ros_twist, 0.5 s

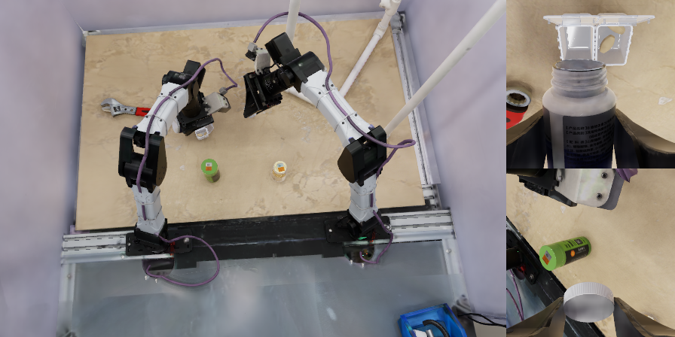R 330 1 212, 0 69 -72, 45 -64 -62, 38. L 358 207 65, -1 -3 -100, -95 -32 1, 50. Camera -123 19 1215, 27 -1 -96, -6 -100 -1

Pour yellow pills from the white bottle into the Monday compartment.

right_twist: {linear: {x: 0.000, y: 0.000, z: 0.000}, angular: {x: 0.00, y: 0.00, z: 0.00}}
right_gripper: {position: 0.000}
left_twist: {linear: {x: 0.027, y: -0.010, z: -0.004}, angular: {x: -0.39, y: -0.14, z: -0.02}}
left_gripper: {position: 0.009}
